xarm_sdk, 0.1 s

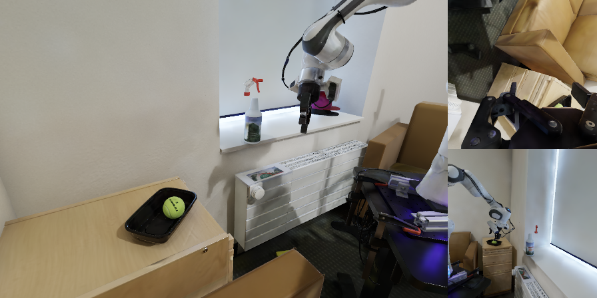R 443 -53 235, 6 59 -80, 17 79 59, 88. Camera 509 762 486, 24 -89 -39, -97 -26 0
arm.set_servo_cartesian([443.1, -52.8, 234.9, 143.6, -3.1, 170.4])
arm.set_gripper_position(850)

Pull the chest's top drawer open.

arm.set_servo_cartesian([517.5, -38.1, 164.1, 132.8, 0.7, 163.6])
